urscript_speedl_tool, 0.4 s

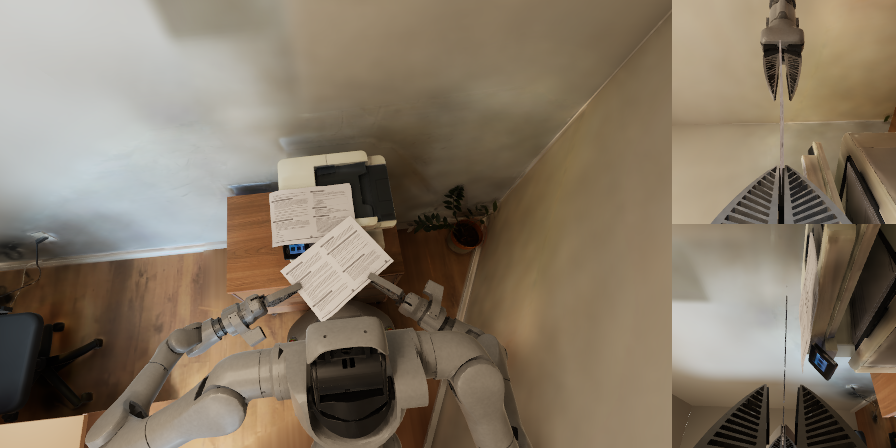R 94 1089 256, -83 0 55, 0 100 0, 26. L -139 1088 230, 88 0 47, 0 100 0, 1. Camera 1465, -2 93 38, 100 2 0

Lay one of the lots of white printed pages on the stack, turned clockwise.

speedl(in_tool([0.014, -0.001, 0.015, 0.00, 0.00, 0.00]), a=5) # right
rq_move(255) # right
speedl(in_tool([-0.021, -0.001, 0.006, 0.00, 0.02, 0.00]), a=5) # left
rq_move(255) # left
